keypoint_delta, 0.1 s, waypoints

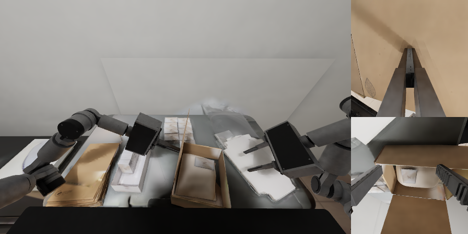R 289 429 247, -50 85 16, -22 5 -97, 68. L 6 378 261, 89 44 -10, 44 -90 -1, 0. Base. Head 0 40. Camera 590, 0 64 76, 100 0 0

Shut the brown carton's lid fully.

R500500500500500496502500505 L508503496502492501503493500 B500500499 E500500
